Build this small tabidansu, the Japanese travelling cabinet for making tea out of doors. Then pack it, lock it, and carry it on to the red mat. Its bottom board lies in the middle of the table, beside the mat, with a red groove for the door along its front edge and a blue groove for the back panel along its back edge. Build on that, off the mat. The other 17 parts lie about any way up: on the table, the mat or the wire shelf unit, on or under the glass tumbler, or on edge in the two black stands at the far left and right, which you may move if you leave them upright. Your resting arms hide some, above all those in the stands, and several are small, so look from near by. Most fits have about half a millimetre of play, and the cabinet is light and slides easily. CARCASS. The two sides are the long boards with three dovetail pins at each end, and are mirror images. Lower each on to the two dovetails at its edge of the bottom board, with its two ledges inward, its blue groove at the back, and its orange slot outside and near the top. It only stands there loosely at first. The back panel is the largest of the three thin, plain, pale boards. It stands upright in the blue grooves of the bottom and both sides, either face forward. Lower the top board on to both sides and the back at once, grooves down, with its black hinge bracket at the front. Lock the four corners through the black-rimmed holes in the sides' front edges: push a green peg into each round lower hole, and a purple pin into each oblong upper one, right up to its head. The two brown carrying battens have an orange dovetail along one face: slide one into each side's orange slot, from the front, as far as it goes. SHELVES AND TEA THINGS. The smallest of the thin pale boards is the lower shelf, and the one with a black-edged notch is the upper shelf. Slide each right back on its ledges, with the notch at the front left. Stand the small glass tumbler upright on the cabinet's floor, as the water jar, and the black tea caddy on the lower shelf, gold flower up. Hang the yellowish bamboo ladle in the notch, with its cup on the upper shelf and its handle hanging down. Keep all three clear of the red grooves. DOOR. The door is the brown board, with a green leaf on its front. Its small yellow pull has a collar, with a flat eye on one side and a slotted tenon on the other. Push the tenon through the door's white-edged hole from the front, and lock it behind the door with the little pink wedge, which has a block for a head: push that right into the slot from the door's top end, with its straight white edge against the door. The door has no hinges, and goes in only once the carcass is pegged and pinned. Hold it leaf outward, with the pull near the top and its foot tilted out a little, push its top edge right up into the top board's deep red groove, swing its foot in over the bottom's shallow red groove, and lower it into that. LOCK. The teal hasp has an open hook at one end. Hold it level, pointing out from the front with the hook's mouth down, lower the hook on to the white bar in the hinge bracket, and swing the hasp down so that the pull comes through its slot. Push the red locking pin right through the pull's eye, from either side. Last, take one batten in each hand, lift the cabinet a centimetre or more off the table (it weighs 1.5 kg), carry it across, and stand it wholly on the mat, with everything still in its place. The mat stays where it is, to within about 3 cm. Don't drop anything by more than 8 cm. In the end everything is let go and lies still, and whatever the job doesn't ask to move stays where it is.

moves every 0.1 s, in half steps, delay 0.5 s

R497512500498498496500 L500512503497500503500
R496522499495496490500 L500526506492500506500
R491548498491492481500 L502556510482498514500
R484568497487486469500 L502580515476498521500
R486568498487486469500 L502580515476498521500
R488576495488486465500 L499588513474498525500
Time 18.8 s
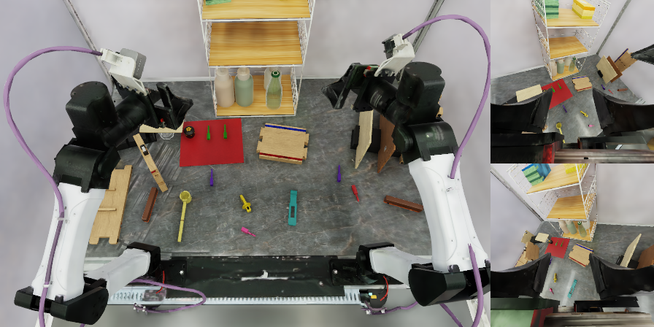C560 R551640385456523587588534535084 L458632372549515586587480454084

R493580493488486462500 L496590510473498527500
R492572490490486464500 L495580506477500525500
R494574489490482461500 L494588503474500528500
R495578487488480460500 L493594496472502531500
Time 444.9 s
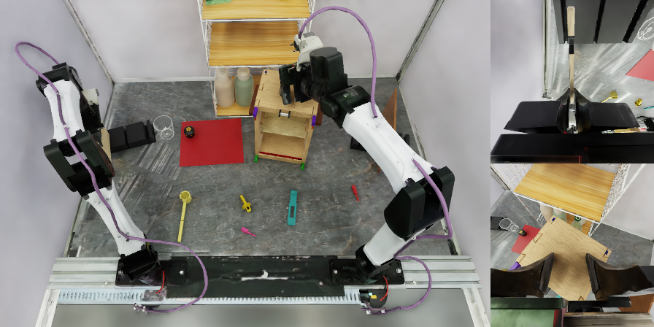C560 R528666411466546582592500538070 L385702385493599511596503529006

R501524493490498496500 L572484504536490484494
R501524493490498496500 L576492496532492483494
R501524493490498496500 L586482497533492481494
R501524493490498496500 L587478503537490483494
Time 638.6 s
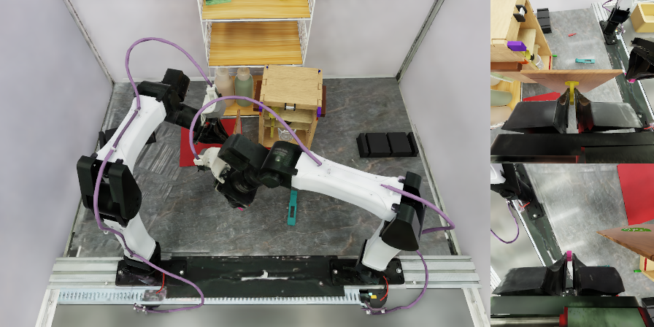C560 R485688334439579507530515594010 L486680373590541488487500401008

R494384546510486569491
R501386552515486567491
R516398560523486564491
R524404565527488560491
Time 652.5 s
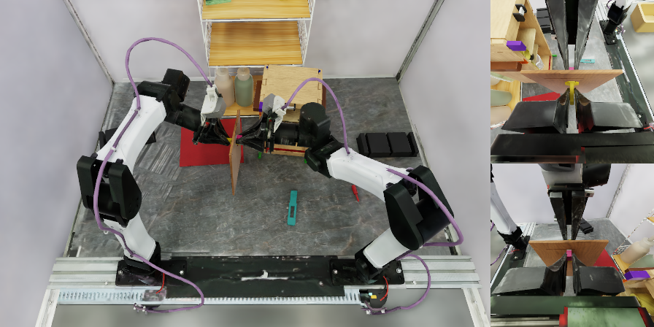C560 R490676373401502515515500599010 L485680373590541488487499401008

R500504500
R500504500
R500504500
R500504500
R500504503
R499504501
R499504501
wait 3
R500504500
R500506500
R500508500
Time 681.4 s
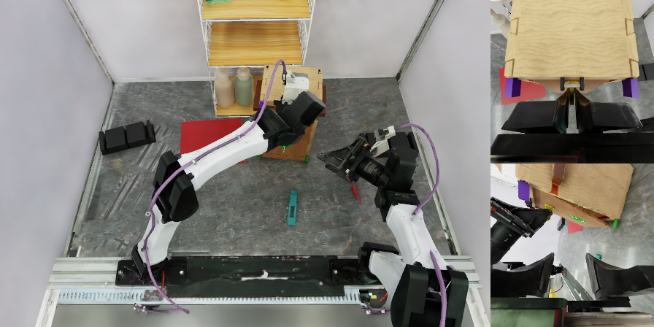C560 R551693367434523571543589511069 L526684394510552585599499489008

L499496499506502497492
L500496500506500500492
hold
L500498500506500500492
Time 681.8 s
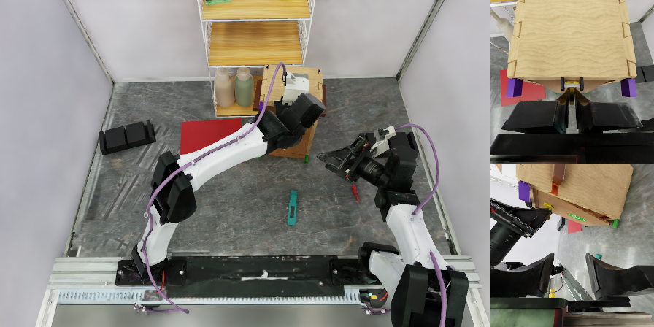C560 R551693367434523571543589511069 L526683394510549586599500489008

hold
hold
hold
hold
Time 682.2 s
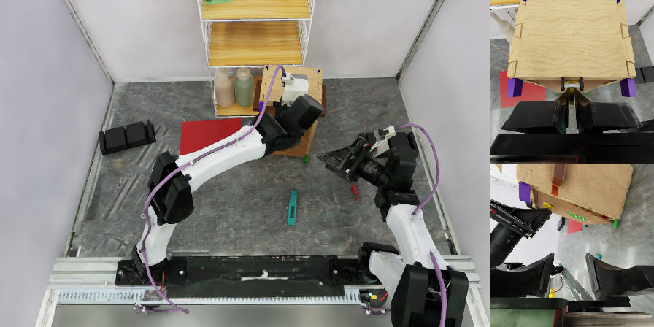C560 R551693367434523571543589511069 L526683394510548587599499489008

hold
hold
hold
hold
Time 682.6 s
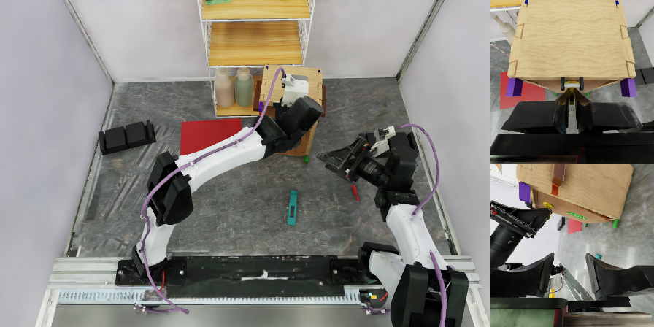C560 R551693367434523571543589511069 L526683395510546588599499489008

L500498497
L501498499503500500492
hold
hold
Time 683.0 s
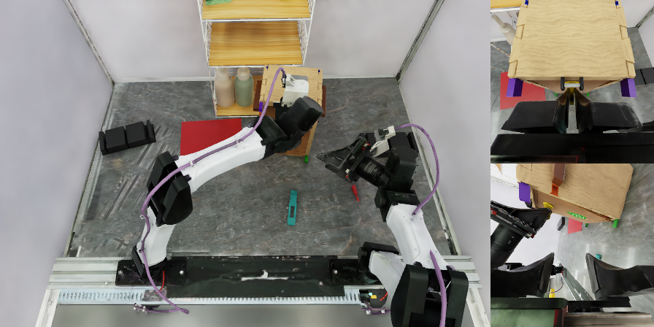C560 R551693367434523571543589511069 L526683395510545589599499489008

L500496500503500500492
L501498499
L501498501504500498492
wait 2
L500498500503500500492
hold
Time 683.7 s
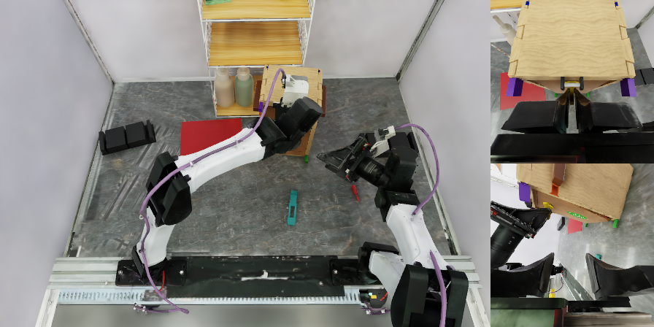C560 R551693367434523571543589511069 L526683395510544589599499489008

hold
L501498501503500500492
hold
hold
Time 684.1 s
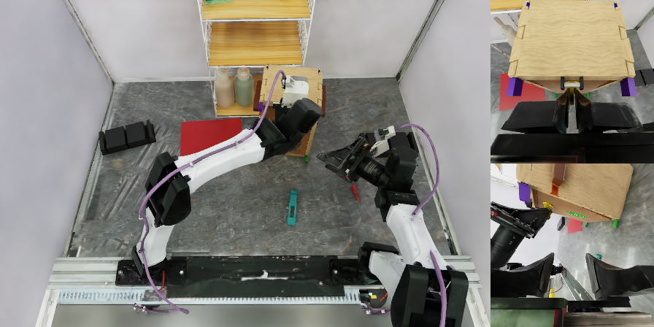C560 R551693367434523571543589511069 L526683395511543590599499489008

L500498500504500498492
hold
hold
hold
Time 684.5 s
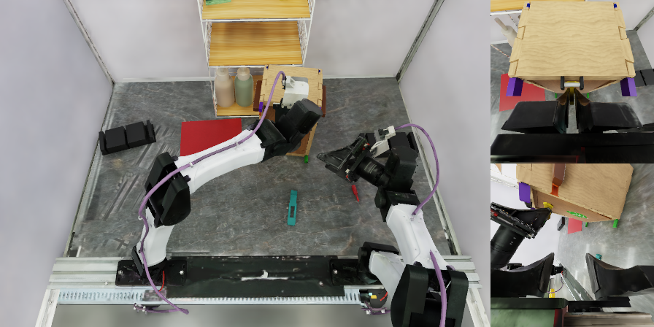C560 R551693367434523571543589511069 L526683395510542590599500489008

hold
hold
hold
hold
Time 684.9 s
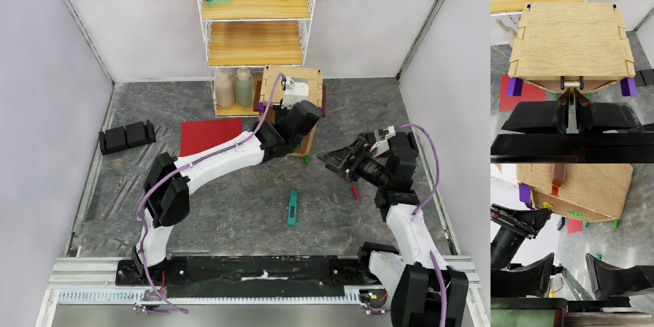C560 R551693367434523571543589511069 L526683395511541590599500488008

L500500503
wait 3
L501500501503500500492
hold
L500502500
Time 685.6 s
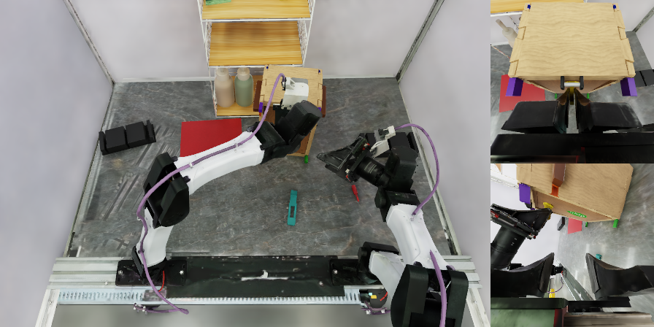C560 R551693367434523571543589511069 L526683395511541591599500489008

hold
hold
hold
hold
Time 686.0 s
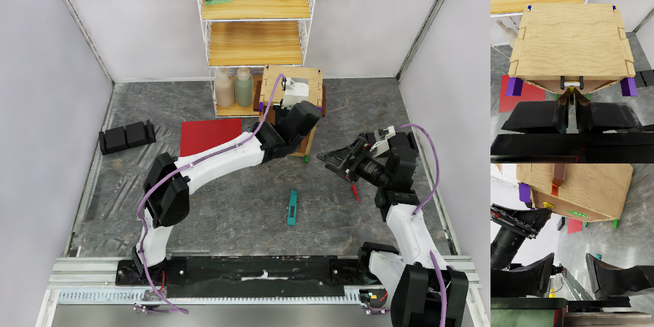C560 R551693367434523571543589511069 L526683395510540591599500489008

L500502497501502501492
hold
hold
hold
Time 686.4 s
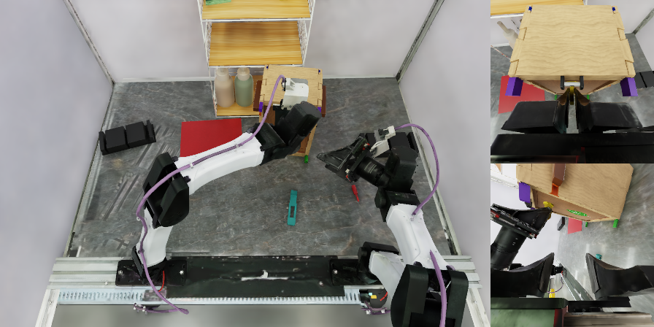C560 R551693367434523571543589511069 L526683395511539591599499489008

hold
hold
hold
L500504500
hold
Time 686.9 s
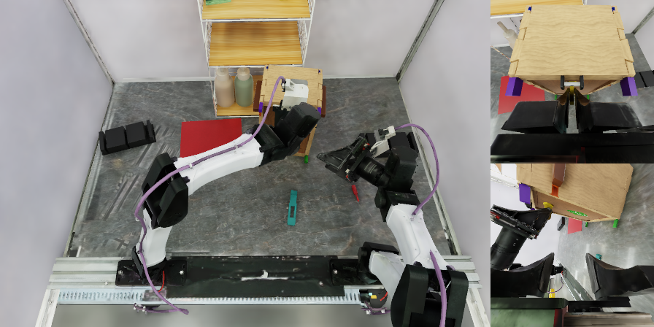C560 R551693367434523571543589511069 L526683395511539592599500488008

hold
L500504500
L501504499
L501506499
L501506499
L501506499
L501508499
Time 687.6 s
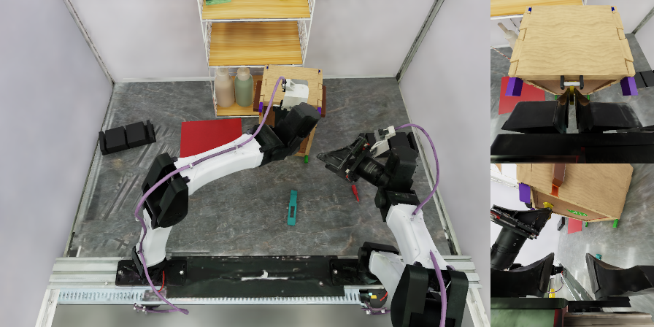C560 R551693367434523571543589511069 L526683395511538592599500488008

L501508499500500500492
L501508499
L500508497
L501510499
L501510499
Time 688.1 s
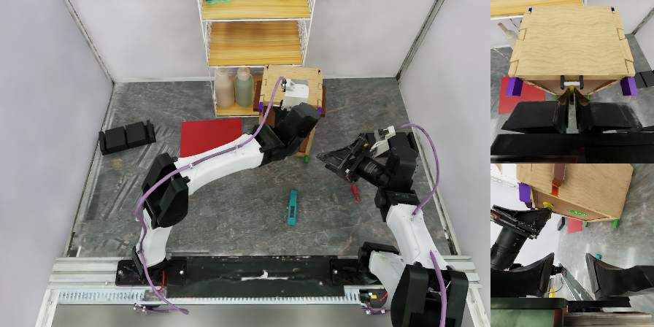C560 R551693367434523571543589511069 L526683395511538592599500488008

L500510500
L501510499
L500510500
L500510500
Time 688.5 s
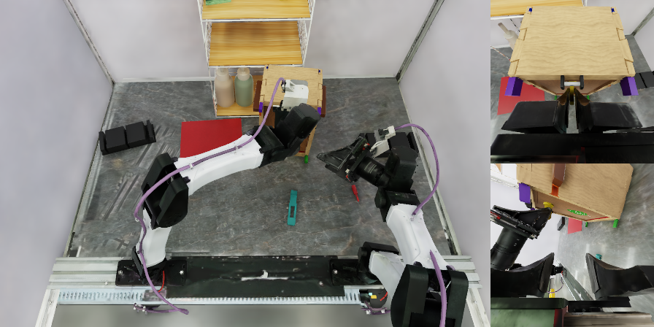C560 R551693367434523571543589511069 L526683395511537592599499488008

L500512500
L500512497
L499512499
L499512499
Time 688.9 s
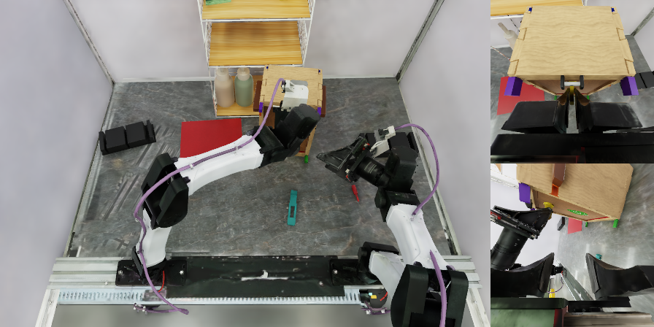C560 R551693367434523571543589511069 L526683395511537592599499488008

L499510499
L500510497
L499510499
L499510499
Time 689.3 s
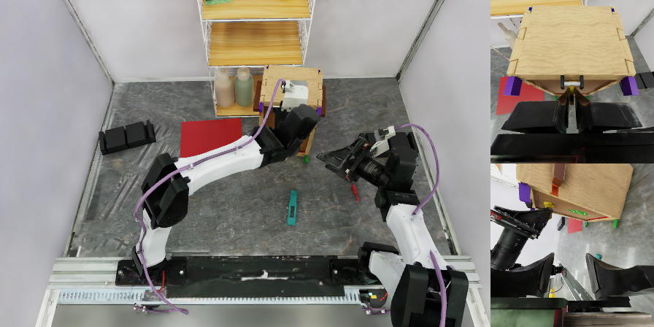C560 R551693367434523571543589511069 L527684395511537592599499489008

L499508499
L501508499
L501508499
L500508500
L500508500
L501508499
L500506500
L500506500
L500506500
L501506499
L501506499
L499506499
L500506497
L500504497
L500504497
L500504497
L500504497
L500504497496502502492
L500504497
L500504497
L501504499
L501504499
L500504500
L500504500
hold
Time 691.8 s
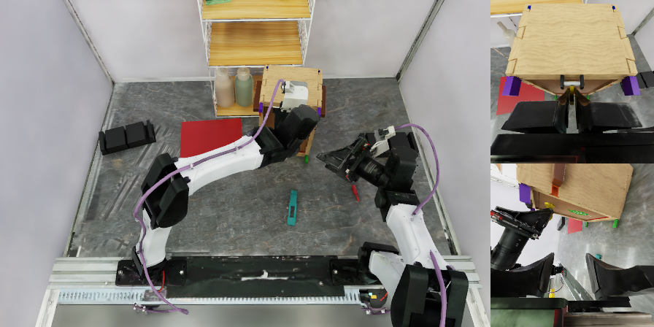C560 R551693367434523571543589511069 L526684395511537592599499488008

hold
L501500501499500499492
hold
L501502501
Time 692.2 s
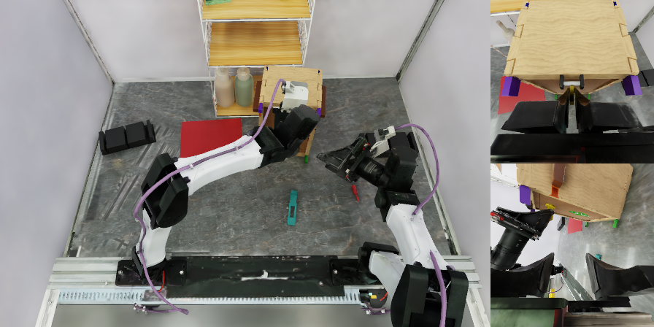C560 R551693367434523571543589511069 L526684394511538592599500488008

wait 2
L501504501
L501504501
L501504501
L501504501
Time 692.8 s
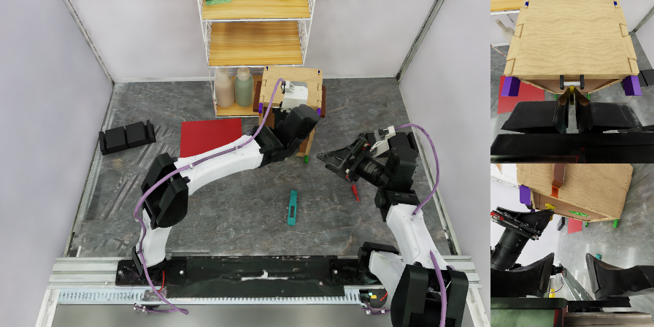C560 R551693367434523571543589511069 L526684394511539591599500488008

L501504501
L501504501
L501504501
L501504501
L501504501
L501504501
L501504501
L501504501
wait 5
L499500499
hold
L500500497500500500526
L500500497500500500526
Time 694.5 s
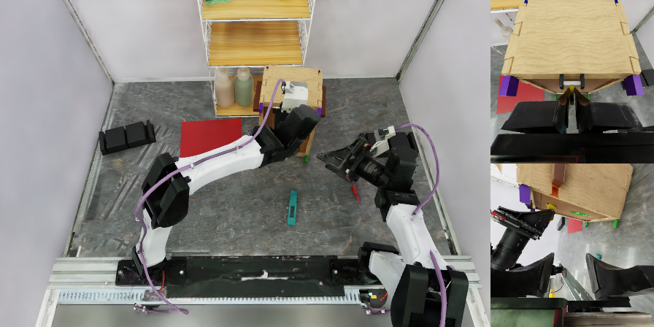C560 R551693367434523571543589511069 L526685395511539591599500488008

L499500499500500500523
hold
L496498499
L496498499
L496498499
L495498493
L495498487
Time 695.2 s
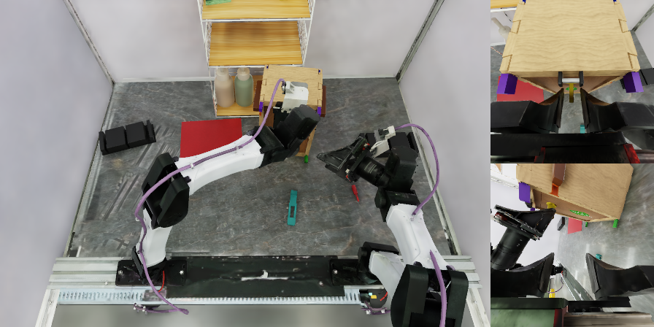C560 R551693367434523571543589511069 L527685394512540591599499487033

L495498479
L493490472
L490482464
L485472460507496495500
L481460458508494494500
L481458461508494494500
L483460471507492493500
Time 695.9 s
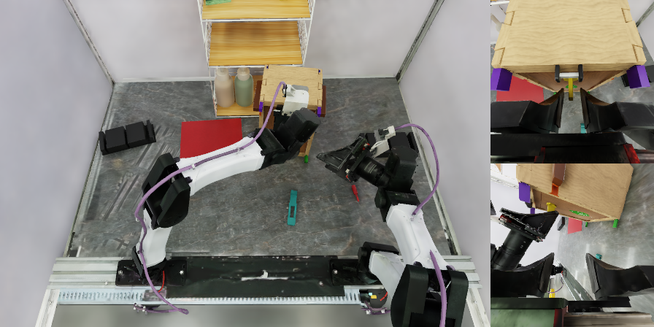C560 R551693367434523571543589511069 L527689392512542590599501486033

L482468475507492495500
L481474483506492497500
L481476483504492498500
L481474483504494498500
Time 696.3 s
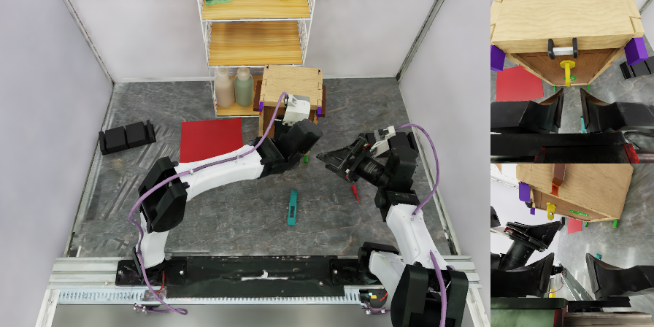C560 R551693367434523571543589511069 L527689385514542590599501484033

L481472483506494497500
L481470483506494497500
L482470490506494497500
L486472495506494497500
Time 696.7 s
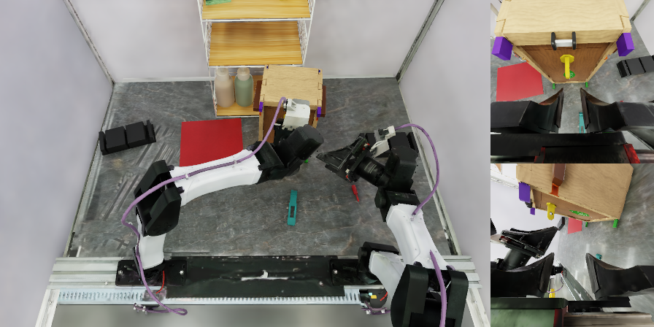C560 R551693367434523571543589511069 L527688382513541590599500485033

L484474499506494497500
L486476501506494497500
L486476501506494497500
L486476501506494497500
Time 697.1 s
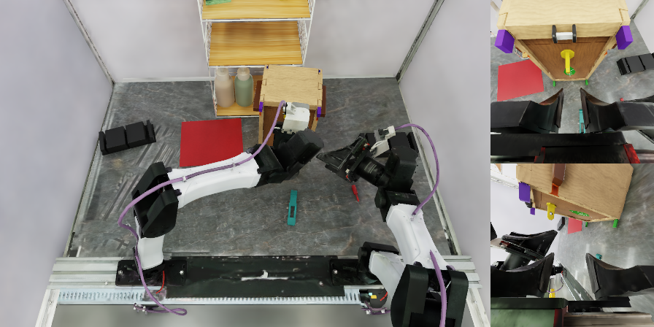C560 R551693367434523571543589511069 L526687379514542590599500485033

L486476501504494498500
L490484499
L496492499
hold
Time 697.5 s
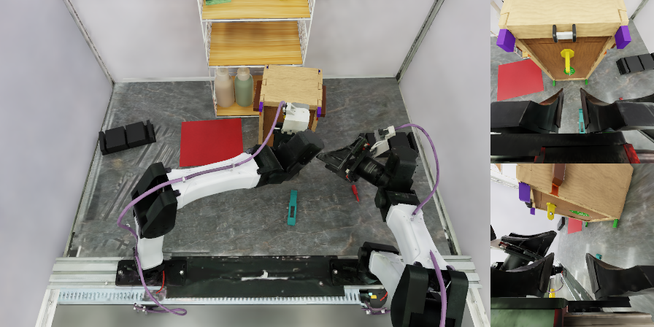C560 R551693367434523571543589511069 L526687379513541590599500485033

hold
L504500501
L504498501
L506498503
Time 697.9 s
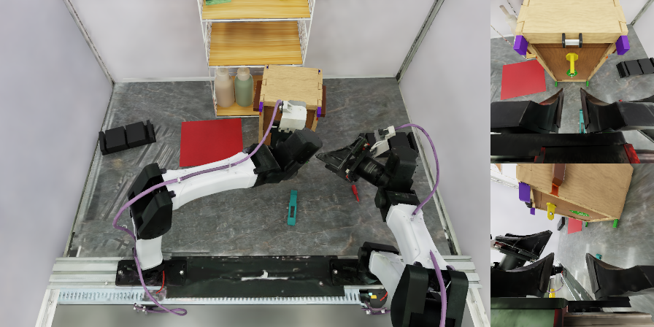C560 R551693367434523571543589511069 L524684379511539591599499488033

L506498503
L504498501
L504498501
L503502503
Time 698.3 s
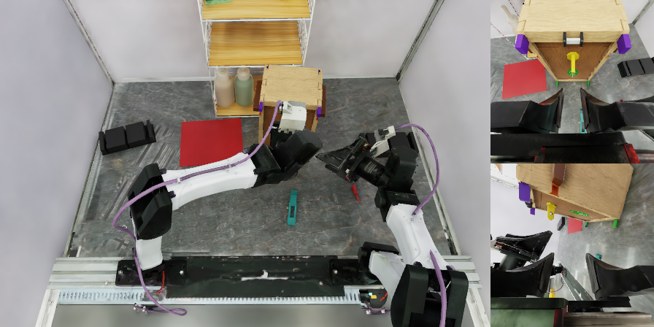C560 R551693367434523571543589511069 L524684379511540591599500488033

L503502503
L501504501
L501504501
L501506501
L501506501
L501506501
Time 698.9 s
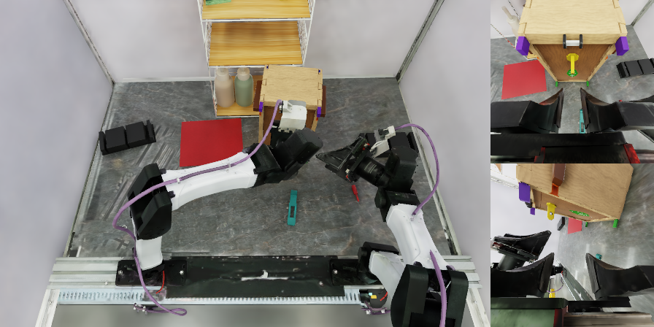C560 R551693367434523571543589511069 L524684379511539591599499488033

L501506501
L501506501
L501506501
L501504501
L501504501
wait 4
R499498501500502497460 L496496502501502499467
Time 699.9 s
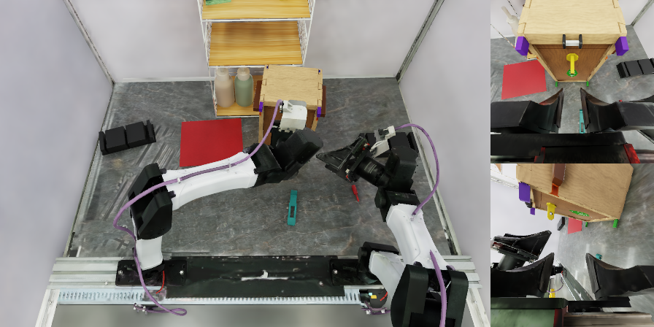C560 R551693367434523571543589511069 L524684379511539591599500488033

R497496503503502494460 L490492502503504500467
R496490507505506486460 L475482507504506498479
R495482512507508477468 L459474506506510500500
R492470517512512465473 L437454513507514498500
R497462524516516455489 L422430521511514494500
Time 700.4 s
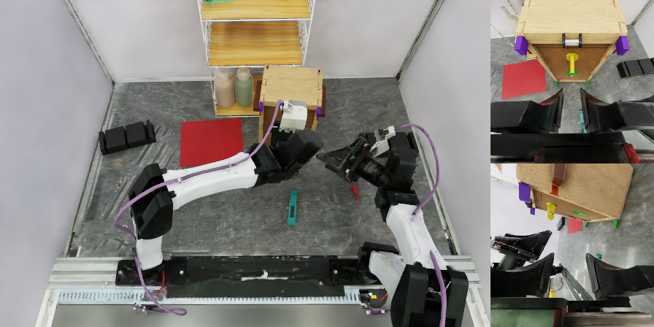C560 R551693367434523571543589511058 L524684379511539591599500488020

R500462527517520448500 L423422525512516492500
R504470528514522445500 L429428525514518494500
R509474529513526444500 L449446527511518497500
R513476531514528443500 L463464529508518500500
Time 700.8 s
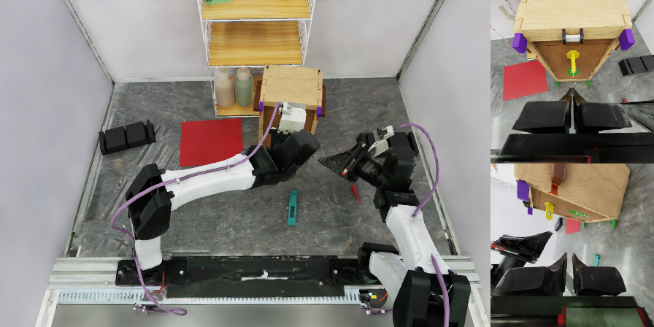C560 R549692367437527573550586512000 L521685379513540591599502485000

R517476532514528443500 L482478529504514501500
R519476533514530443500 L493486526504512501500
R521472533516530441500 L498490517503510500500
R520466532518530441500 L502488513504508498500
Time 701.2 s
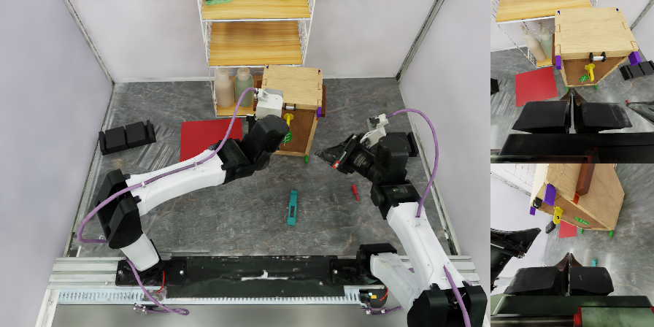C560 R545685370447532578568571517000 L509674384519534592598499481000

R523462531518530441500 L502488510503506497500
R524460533520530440500 L502490507
R524460536520530442500 L502490507
R524460536519530444500 L502490507
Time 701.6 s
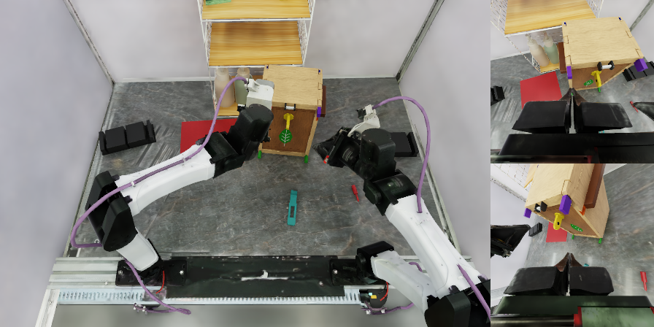C560 R543682373462538584585551516000 L506673388522533592597501477000

R527466527515524460500 L500488506
R528468526513522468500 L500490506
R527470524512518475500 L500492503
R518470525510514480500 L501492501
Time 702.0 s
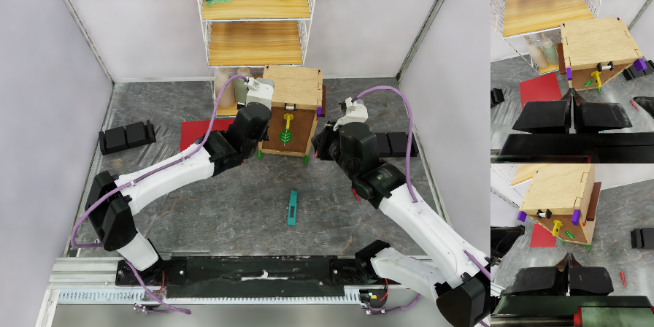C560 R542677376478539590596526512000 L506673388523534591597501475000

R511474521509510484500 L500494500
R508474521509508490500 L499496499
R505472521508506494500
R504470525508506497500 L497496500
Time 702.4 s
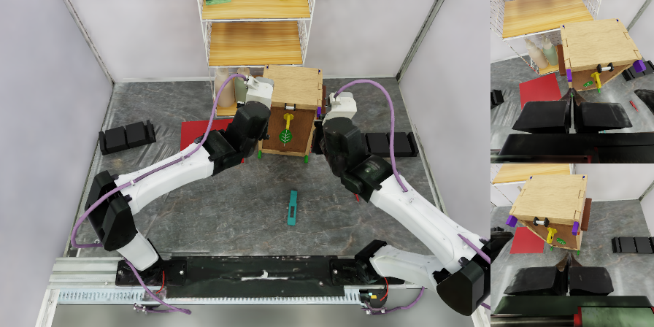C560 R544675380492537593600508505000 L506672389524533591597500474000

R504468525510506498500
R502470521508504500500
R505472518510506501500
R505472515510506501500
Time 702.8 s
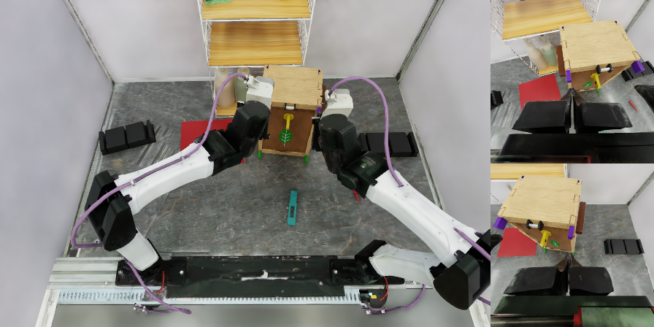C560 R545676382497537593600501503000 L507672389525532591597500474000

R502472513509504502500
R503474511507504501500
R503476511507504501500
R503478511507504501500
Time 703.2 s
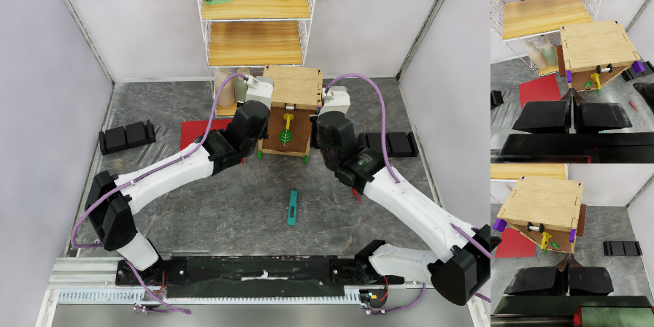C560 R545675383497537593600499503000 L506672389525532591597500474000

R505484507504504501500
R504492504
R503496503
hold
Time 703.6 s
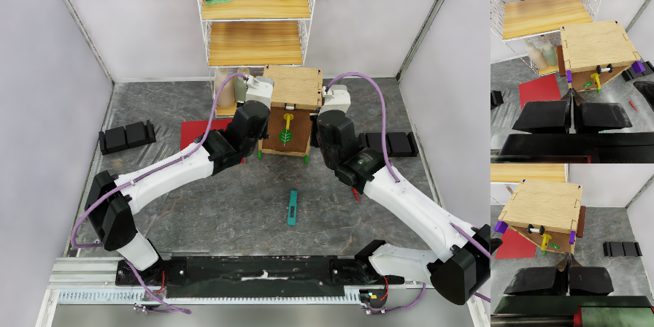C560 R544674384497536593600500503000 L506672389525532591597500474000

hold
hold
hold
hold
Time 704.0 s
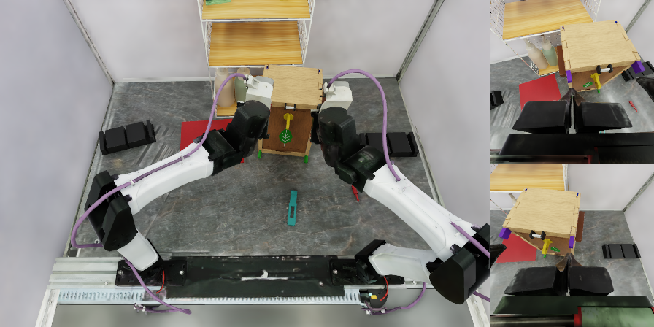C560 R545671385499534594600500501000 L506672389525532591597500474000

R500502503 L502500504
R500502506 L499498510
R499502510 L499498513
R498500511 L501496517500498500500
R496498510 L504500514
R495498509 L508506512
R493498507 L508514512
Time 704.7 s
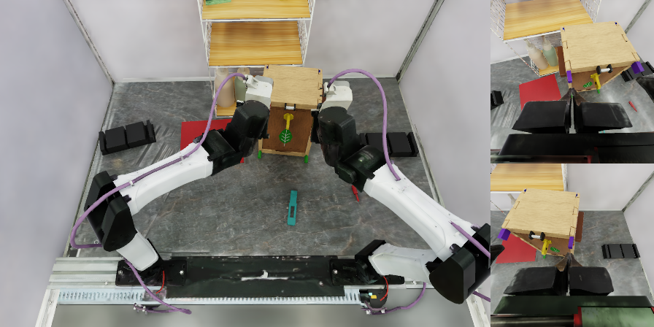C560 R545671386499534594600500501000 L506671390525532592597500474000

R490498508 L509518511
R490498508 L511520512497502506500
R489496506 L511524512497502506500
R490496505 L512526511497502506500
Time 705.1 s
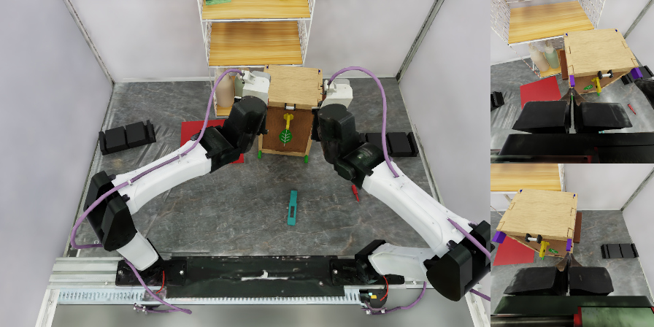C560 R546672387501534594600499499000 L505668391524530592597498475000

R489498503 L510524509496502504500
R489498503 L512522508
R489498503 L512522508
R489498503 L512522508
